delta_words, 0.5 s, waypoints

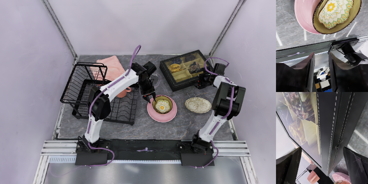R 369 887 614, -25 72 65, 23 70 -68, 84. L 63 809 407, 35 93 -11, 93 -33 18, 25. Camera 969, -2 87 50, 100 2 0

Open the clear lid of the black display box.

R left 12 up 23 away 29 tipright 1 open 1 L left 45 up 58 away 12 tipaway 27 cw 7 tipright 3 open 9
